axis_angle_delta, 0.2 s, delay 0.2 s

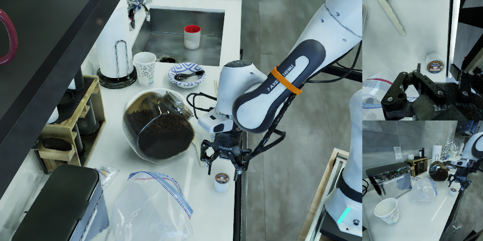R 352 156 52, -6 24 -97, -97 -23 1, 73. Camera 76 858 915, 38 -65 -66, -86 -51 0

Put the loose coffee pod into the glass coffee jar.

position: 0.1 -0.3 -0.7; rotation: -0.06 -0.43 0.90 1.3; gripper: 7.2
